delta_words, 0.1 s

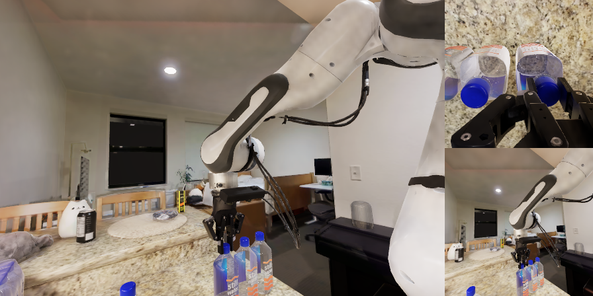R 2 246 548, 1 100 -2, -83 -1 -55, 29. Camera 421, 0 -9 100, 100 3 0

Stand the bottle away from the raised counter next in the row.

R right 5 up 1 away 1 tipaway 1 cw 1 tipleft 1 close 29
